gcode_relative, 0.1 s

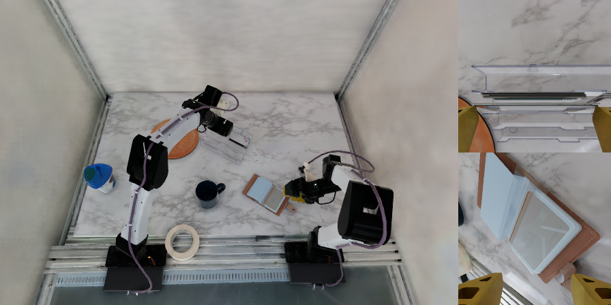R 198 -239 55, 6 65 -75, -7 -75 -66, 49. L 488 28 113, 42 -27 -87, -54 -84 0, 85. Camera -160 16 970, 51 -3 -86, -2 -100 2

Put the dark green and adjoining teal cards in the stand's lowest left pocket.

T1 G91 G1 X0.0 Y0.0 Z0.0 A0.0 B0.0 C0.0 S50.3
T2 G91 G1 X-0.6 Y1.2 Z7.5 A0.4 B0.6 C0.1 S81.9
